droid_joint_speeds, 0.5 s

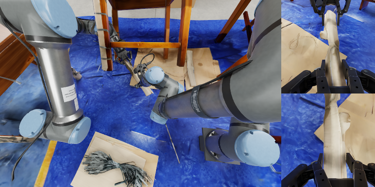R joints -18 -119 -130 0 77 30, 348 19 119, 32 27 -91, 63 -78 0, 51. L joints -92 -135 -88 -94 57 152, 487 134 126, -63 -52 -58, -64 77 0, 36. Camera -12 -47 812, 37 9 -92, 11 -99 -5

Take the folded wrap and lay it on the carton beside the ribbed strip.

[0.00, 0.00, 0.00, 0.00, 0.00, 0.00, 0.95, 0.00, 0.00, 0.00, 0.00, 0.00, 0.00, 0.14]
